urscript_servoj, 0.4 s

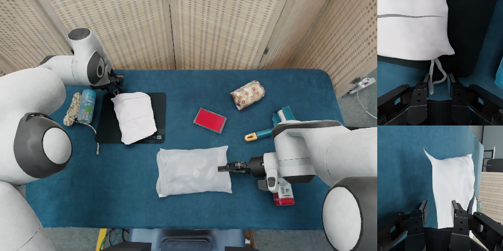R joints -5 21 -4 -146 74 115 58, 366 -128 41, -2 87 -50, -1 50 87, 36. L joints 20 52 -15 -80 15 131 121, 719 365 23, 1 -1 -100, -26 96 -1, 26. Camera 199 -6 854, 39 2 -92, 4 -100 -1
servoj([-0.0807, 0.3668, -0.0760, -2.5531, 1.2846, 2.0115, 1.0208]) # right
rq_move(148) # right
servoj([0.3574, 0.9104, -0.2626, -1.3997, 0.2596, 2.2855, 2.1196]) # left
rq_move(176) # left

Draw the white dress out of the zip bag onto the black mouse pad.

rq_move(255) # right
servoj([0.3445, 0.9200, -0.2626, -1.3491, 0.2606, 2.2374, 2.1385]) # left
rq_move(255) # left
